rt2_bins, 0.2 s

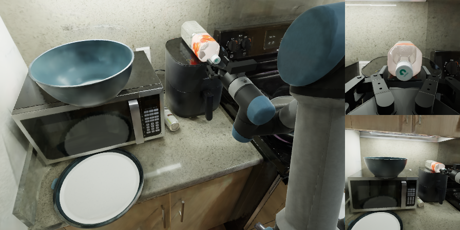R 612 -125 324, 96 -28 8, -29 -96 0, 58. Camera 124 418 683, 61 -42 -67, -57 -82 0

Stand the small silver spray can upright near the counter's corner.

0 121 129 127 128 128 128 82
